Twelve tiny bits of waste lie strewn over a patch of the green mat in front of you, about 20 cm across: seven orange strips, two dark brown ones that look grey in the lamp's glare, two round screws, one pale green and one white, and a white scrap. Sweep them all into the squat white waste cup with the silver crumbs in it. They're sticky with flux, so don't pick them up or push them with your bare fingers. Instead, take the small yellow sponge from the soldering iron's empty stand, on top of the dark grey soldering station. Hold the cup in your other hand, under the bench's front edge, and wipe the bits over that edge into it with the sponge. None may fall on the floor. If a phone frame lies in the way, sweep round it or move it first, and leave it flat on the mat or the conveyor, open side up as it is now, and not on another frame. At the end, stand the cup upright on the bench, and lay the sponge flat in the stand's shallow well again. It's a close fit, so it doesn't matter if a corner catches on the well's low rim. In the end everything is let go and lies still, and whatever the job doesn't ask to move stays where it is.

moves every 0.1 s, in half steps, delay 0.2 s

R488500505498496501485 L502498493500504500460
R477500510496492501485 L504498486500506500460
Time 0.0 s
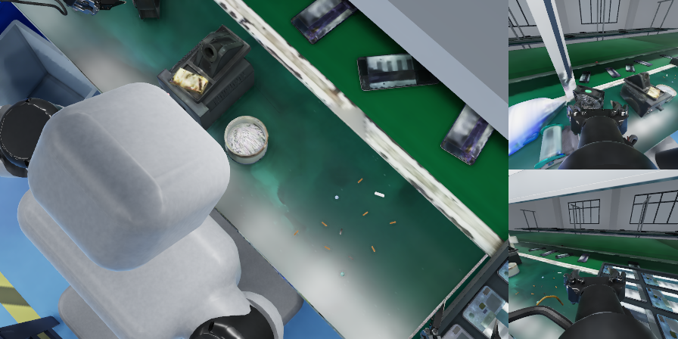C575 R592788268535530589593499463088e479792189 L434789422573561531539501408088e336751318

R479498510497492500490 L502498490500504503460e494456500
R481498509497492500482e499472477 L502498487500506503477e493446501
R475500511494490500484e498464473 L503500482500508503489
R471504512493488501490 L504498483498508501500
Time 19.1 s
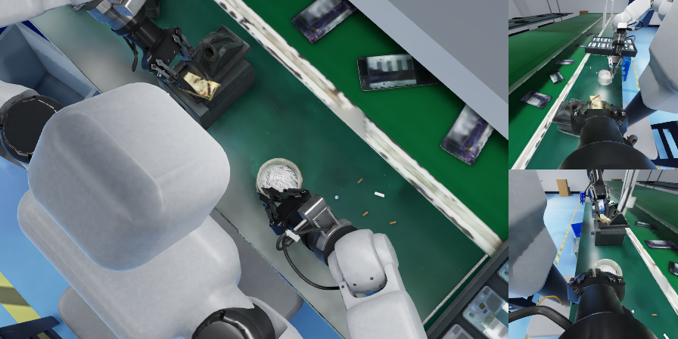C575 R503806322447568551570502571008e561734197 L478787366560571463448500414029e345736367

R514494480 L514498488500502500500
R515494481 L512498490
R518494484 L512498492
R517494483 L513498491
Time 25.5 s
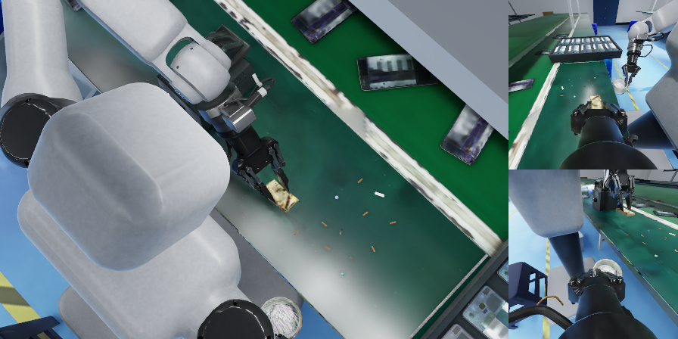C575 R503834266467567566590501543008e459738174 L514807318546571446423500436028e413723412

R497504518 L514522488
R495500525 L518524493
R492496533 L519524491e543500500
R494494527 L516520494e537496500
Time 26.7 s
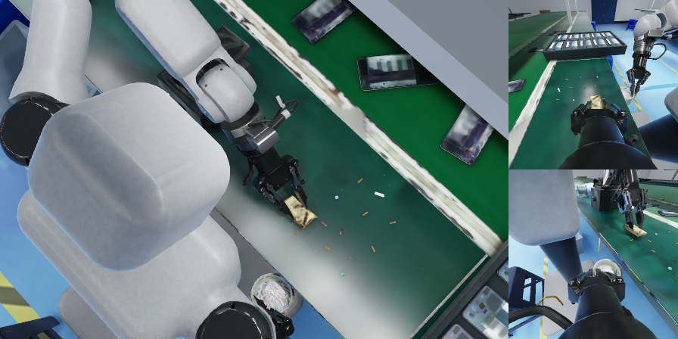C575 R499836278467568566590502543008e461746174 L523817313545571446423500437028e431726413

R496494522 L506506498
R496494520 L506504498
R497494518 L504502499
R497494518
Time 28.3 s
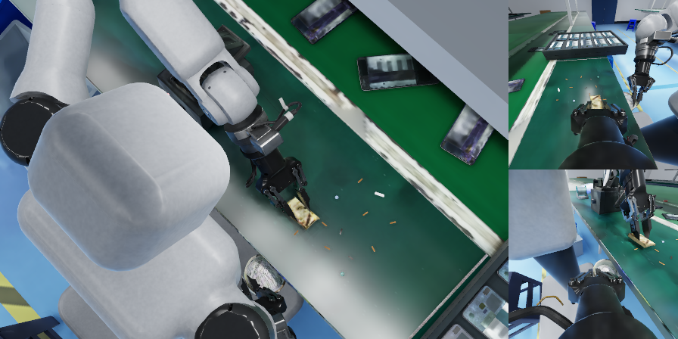C575 R496836287467568566590502543008e463751174 L524818313545571446423500436028e433726413

R498494513
R502494509
R502494506
R501494504
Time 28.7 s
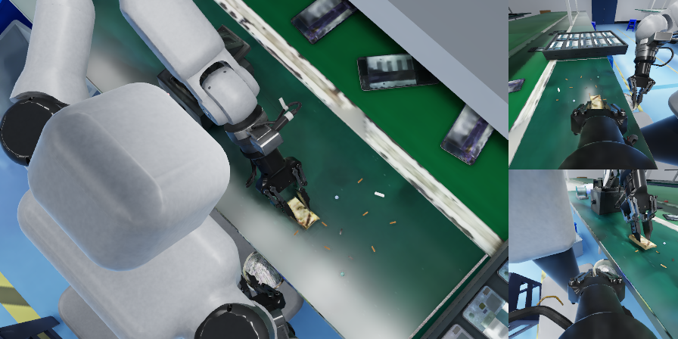C575 R495836289467567566590502543008e463753174 L524818313545571446423500436028e433726413

R501494504
R501494504
R501496504
hold
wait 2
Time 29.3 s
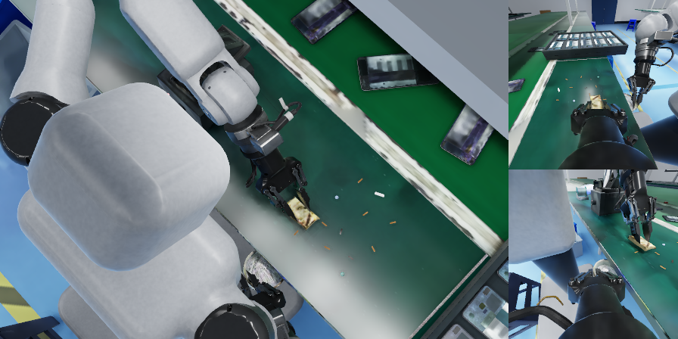C575 R495835289467567566590501543008e463753174 L524818313545571446423500436028e433727413

hold
L500504500
L500506500
L498510501
L498512501
L498512501
L497510500
L497510500
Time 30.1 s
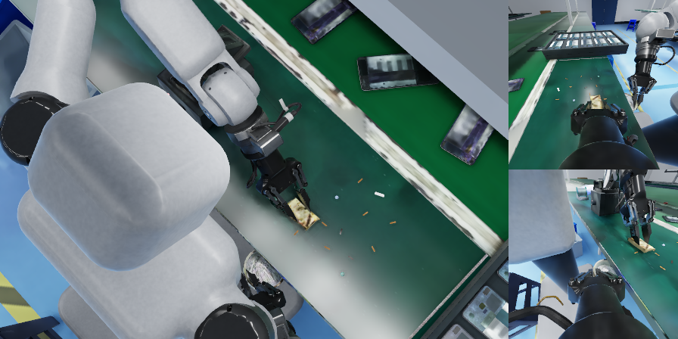C575 R495835289467567567590501543008e464753174 L525820313545571446423500436028e433728413

L498512501
L498512501
L497514503
L497510503
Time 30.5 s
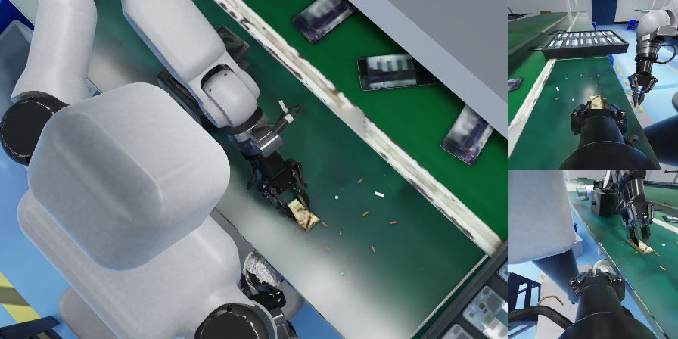C575 R495835289467567567590501543008e464753174 L525821313545570445423500436028e434728413

L500500500500500500500
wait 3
L497502500
R500500503 L494504502501498502500
R501500504 L485504495503496503500
R501500504 L477504486501496504500
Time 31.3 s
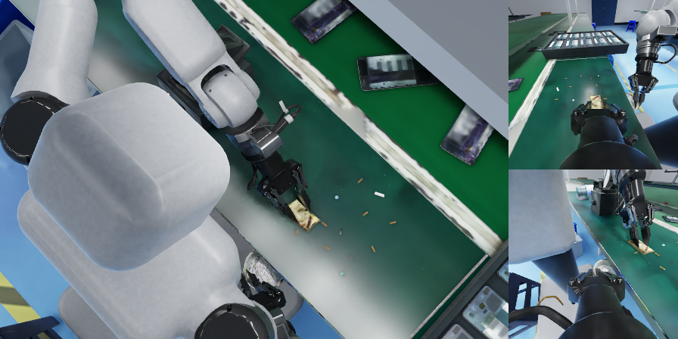C575 R495835290467567567590501543008e464753174 L525821313546570446423501436028e434729413

L478504484
L476506481
L475506477
L471506472
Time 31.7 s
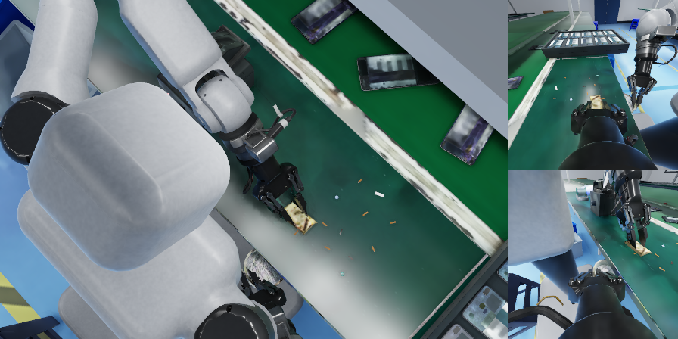C575 R496835290467567567590501543008e464754174 L523821311547571447425501434028e434729413

L471506472
L468506472
L467508471
L465508469
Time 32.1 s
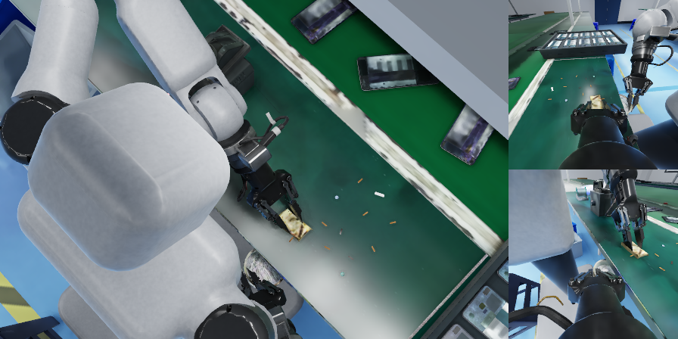C575 R496835290467567567590501543008e464754174 L520821307548571448425501434028e435731413

L471508475
L471508475
L469508474501500504500e519500497
L472506477e519496497
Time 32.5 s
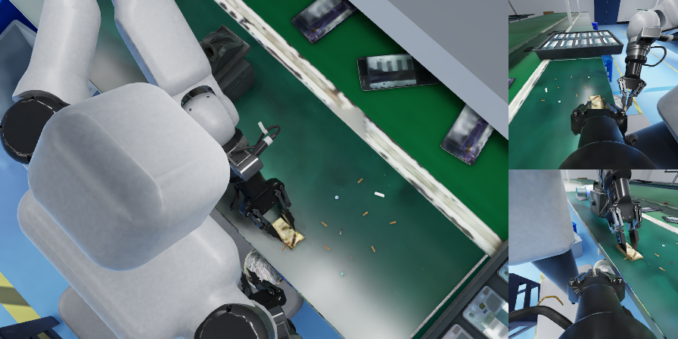C575 R496835290467567567590501543008e464754174 L517821303548571447425501434028e436732413

L471506475
L473506478
L473506478
L474506480
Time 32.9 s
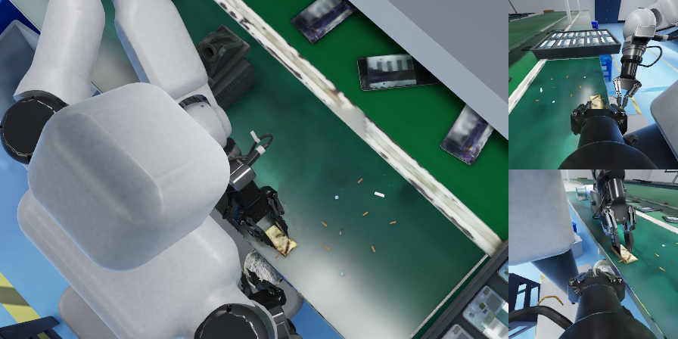C575 R496835290467567567590501543008e464754174 L514821299548571448426501433028e439732412

L474506480
L476506481
L477506483
L478504484e513494497
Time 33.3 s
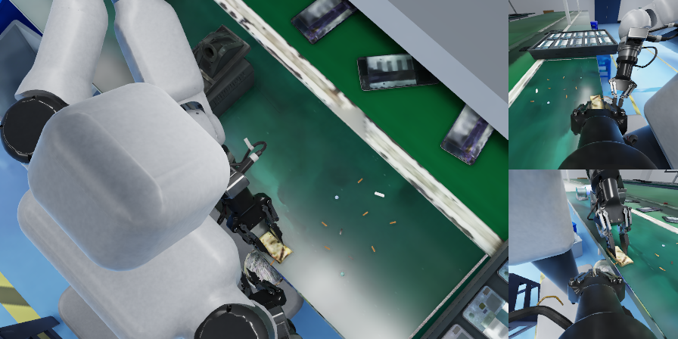C575 R496835290467567567590501543008e464754174 L511821296548571448425501433028e441733412

L480500486e513492497
L482498489
L488500492
L493496495
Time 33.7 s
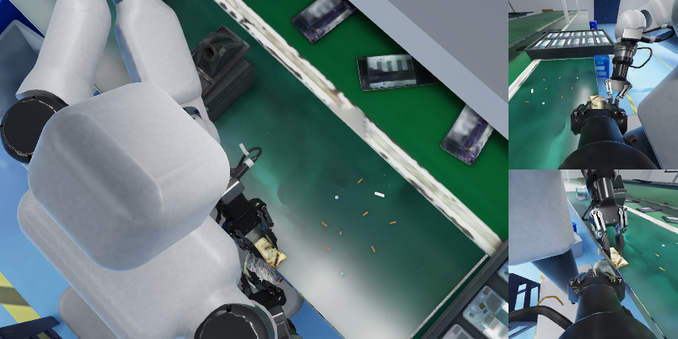C575 R496835290467567567590501543008e464754174 L509821294547571448425500434028e443733411

L496492498
L499490498
L499488498
L499488498
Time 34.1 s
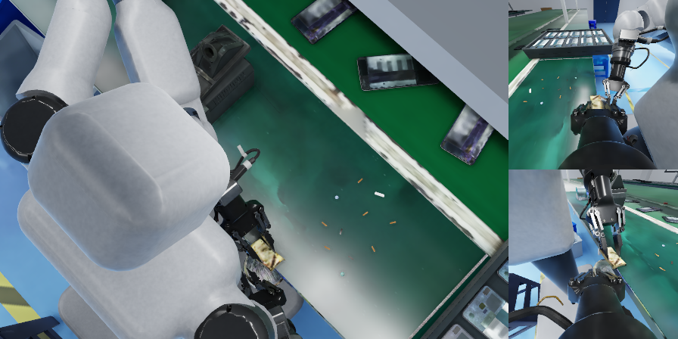C575 R496835290467567567590501543008e464754174 L508820293546572448425500434028e443732411

L500488500e503480497
L500492500e503480497
L497492500
L497492500
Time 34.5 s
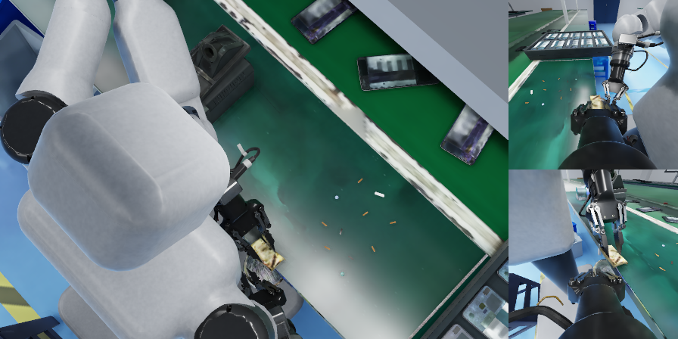C575 R496835290467567567590501543008e464754174 L508818293546572448425500434028e443731411

L500488500
L500490500
L500494500
hold
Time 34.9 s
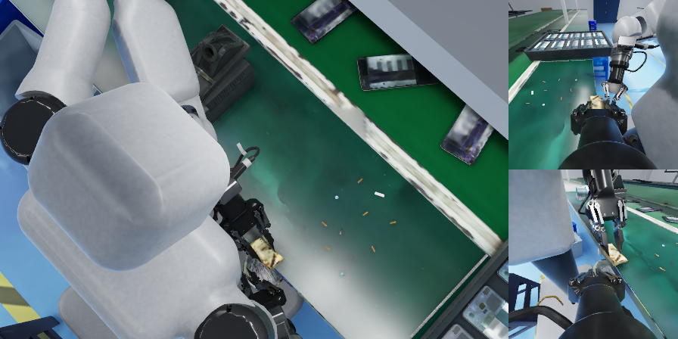C575 R496835290467567567590501543008e464754174 L507817293546572448425500434028e443729411

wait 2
R503500497 L509498508
R508500493 L517498517
R509500492 L524498522
R509504489 L525498523
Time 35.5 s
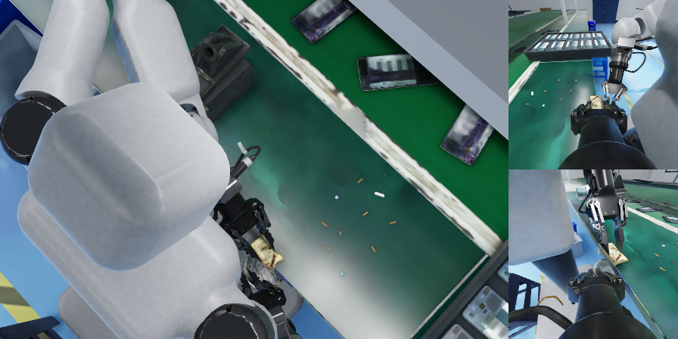C575 R496835290467567567590501544008e464754174 L508816294545572447425499434028e442728411

R509504489 L525500523
R509504489 L527500525
R509502489 L527498525
R508502488 L527498525
